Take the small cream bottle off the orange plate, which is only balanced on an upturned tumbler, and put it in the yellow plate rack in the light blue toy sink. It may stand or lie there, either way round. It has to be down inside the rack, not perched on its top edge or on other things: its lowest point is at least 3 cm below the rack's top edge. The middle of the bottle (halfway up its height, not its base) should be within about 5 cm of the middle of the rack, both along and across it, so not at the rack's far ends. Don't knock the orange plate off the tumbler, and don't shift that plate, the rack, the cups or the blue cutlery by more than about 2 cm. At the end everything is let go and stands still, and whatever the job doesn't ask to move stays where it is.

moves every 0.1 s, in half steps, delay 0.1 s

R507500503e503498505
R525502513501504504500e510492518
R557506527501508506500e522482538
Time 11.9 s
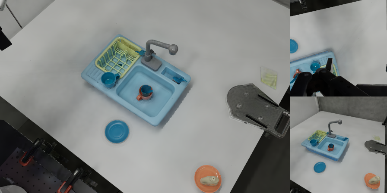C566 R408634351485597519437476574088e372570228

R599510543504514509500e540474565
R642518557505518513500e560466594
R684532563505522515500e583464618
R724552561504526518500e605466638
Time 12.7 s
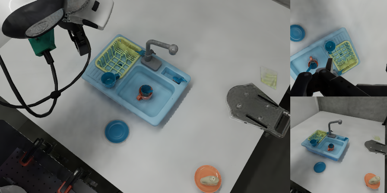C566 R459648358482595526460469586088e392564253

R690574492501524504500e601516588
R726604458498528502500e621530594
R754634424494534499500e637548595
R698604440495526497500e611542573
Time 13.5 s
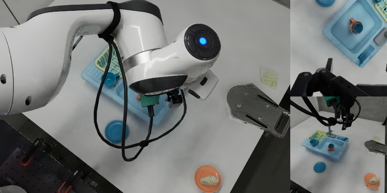C566 R522684330491597522490477597088e424575273

R677646334482522491500e622594539
R634608375486516493500e591574528
R630618347482514493500e597586523
R622618335480514494500e593592516
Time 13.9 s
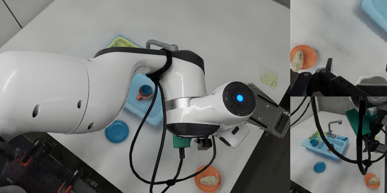C566 R542704306496599514500486599088e440586277

R615620322478512492500e592598510
R601614324478510492500e585596505
R579594357482506493500e568584503
R557562409487504495500e547562503
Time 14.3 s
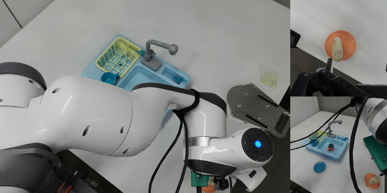C566 R555721278499600502507498600088e450596278

R539530461493500495500e526538505
R525508495
R518496507
R513492505
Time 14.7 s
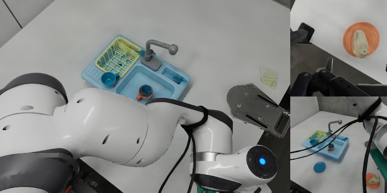C566 R558725273500600499508501600088e454602278

R511494504
R509496502
R506498501
hold
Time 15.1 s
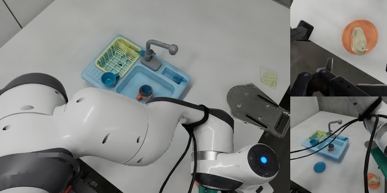C566 R560724273500600499508501600088e454602278

hold
hold
hold
hold
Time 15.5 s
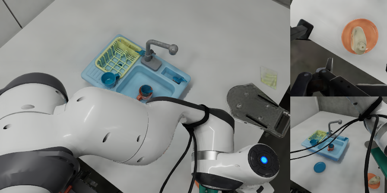C566 R560725273501600499507501600088e455602278

hold
hold
R492528510500498502474
R485552515502498502474
R482570520502496502477
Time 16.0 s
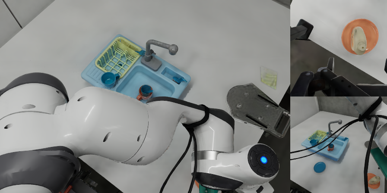C566 R559726274500600499507501600074e455603279

R484564520502496500487
R487558515
R490546510
R493538507
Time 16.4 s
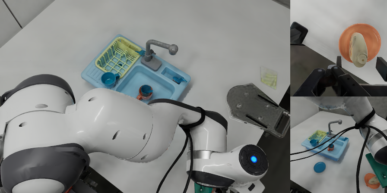C566 R558736275500600499505501600061e457607280

R495532507
R495528507
R498524509
R498522509
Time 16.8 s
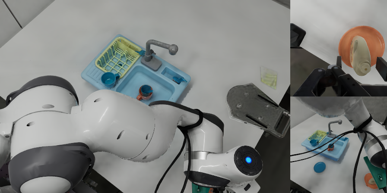C566 R557740275500600498505502600061e458610281

R500522508
R500522508
R502518508
R502512508
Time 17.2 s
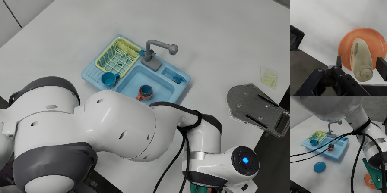C566 R556743276500600498505502600061e458611281

R504506507
R504502507
R504502507
R502502508
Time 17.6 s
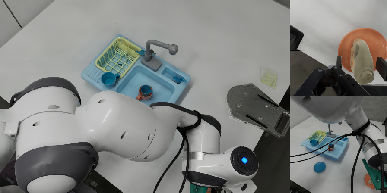C566 R557744276500600498505502600061e459612281

R501502506
hold
hold
hold
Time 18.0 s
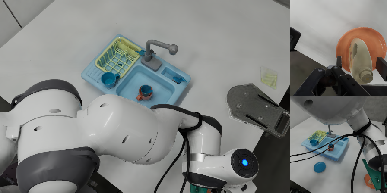C566 R557745276500600500505500600061e459612280

R498496500
R498496500
R498496498
R498496498
R498496498
R498496498
R498498498
R496498499
R496500499
R496500499
R496500499
R496500499
R496500499
R496500499
R496500499
R496500499
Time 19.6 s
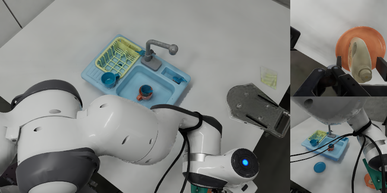C566 R557744276500600500505500600061e459612280

hold
hold
hold
R500498500498500500460
R500500502498500500460
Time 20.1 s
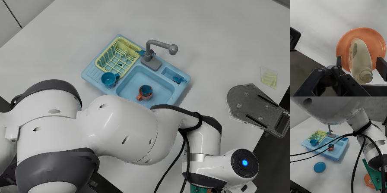C566 R557744276500600500505500600058e459612280

R500500502500502500460
R500500500500502500460
R500500498500502500463
R500500498500502500473
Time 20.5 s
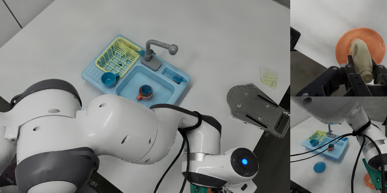C566 R557744277500600500504500600025e459611280

R502500498500502500475
R502500498500502500475
R502500498500502500475
hold
hold
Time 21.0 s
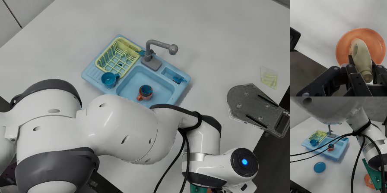C566 R557744277500600500505500600025e459611280

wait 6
R499476504
R497450505
R481416528500496500490
R461390551500490502490
R441404571498484502490
